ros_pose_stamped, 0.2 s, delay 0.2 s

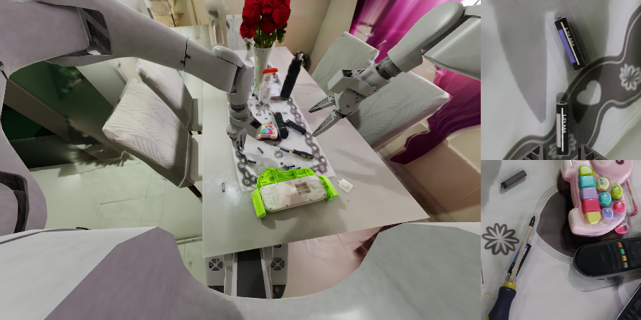R 487 -291 172, 17 35 -92, 98 -13 14, 119. L 451 28 49, 0 0 -100, -77 63 0, 22. Base. Head 0 58. Camera 47 24 588, 52 0 -85, -1 -100 -1
right_pose: {position: {x: 0.4870, y: -0.2912, z: 0.1724}, orientation: {x: -0.728, y: -0.656, z: -0.185, w: 0.074}}
right_gripper: {position: 0.1189}
left_pose: {position: {x: 0.4515, y: 0.0282, z: 0.0488}, orientation: {x: 0.428, y: -0.904, z: -0.001, w: 0.002}}
left_gripper: {position: 0.0218}
base: {forward: 0.0000, left: 0.0000, turn_left: 0.000}
head: {pan: 0.000, tilt: 1.007}

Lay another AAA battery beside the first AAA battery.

right_pose: {position: {x: 0.4869, y: -0.2913, z: 0.1722}, orientation: {x: -0.729, y: -0.655, z: -0.185, w: 0.074}}
right_gripper: {position: 0.1188}
left_pose: {position: {x: 0.4510, y: 0.0278, z: 0.0233}, orientation: {x: 0.429, y: -0.904, z: -0.001, w: 0.003}}
left_gripper: {position: 0.0237}
base: {forward: -0.0001, left: -0.0001, turn_left: 0.000}
